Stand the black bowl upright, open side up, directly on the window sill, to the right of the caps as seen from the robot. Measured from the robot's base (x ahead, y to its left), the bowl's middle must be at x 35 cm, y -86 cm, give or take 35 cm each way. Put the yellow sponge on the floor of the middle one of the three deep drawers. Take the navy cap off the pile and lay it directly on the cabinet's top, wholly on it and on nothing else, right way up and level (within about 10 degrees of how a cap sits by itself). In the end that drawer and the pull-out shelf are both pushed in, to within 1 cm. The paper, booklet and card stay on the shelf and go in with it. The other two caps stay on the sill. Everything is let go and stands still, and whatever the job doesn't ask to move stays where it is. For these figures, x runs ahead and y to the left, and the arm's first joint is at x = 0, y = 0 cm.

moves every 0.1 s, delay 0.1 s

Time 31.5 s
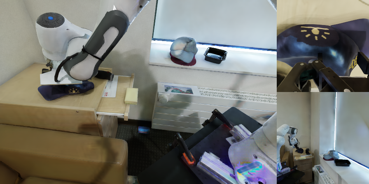C540 R413604383471590532408483465065e530489334

R537449480495515499500
R559447477491529498506
R576447474487540498506
R588447472485548498509
R594447471484551498500
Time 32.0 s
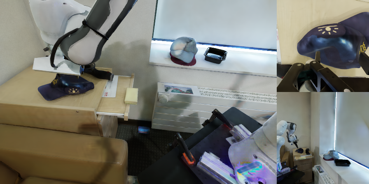C540 R428589378482593532402482495072e538471328

R596448470484553498508
R594448469484553499500
R591451469484553500507
R589452469484552502500
R586462474481551506506
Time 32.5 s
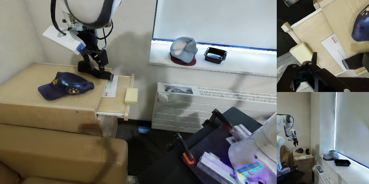C540 R462572371503598518422491561083e556451317

R583470479480550511500
R580483487478547517500
R577493494478545522500
R570504502479541529500
R565512508480538533500
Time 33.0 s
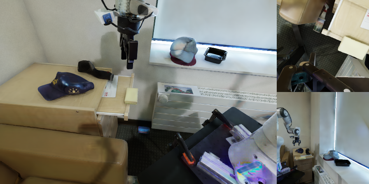C540 R494566365492599487475510596088e576440307

R562525514482536536500
R560534519484535536500
R551553522488531532500
R542569524491528527500
R523586523496518518500
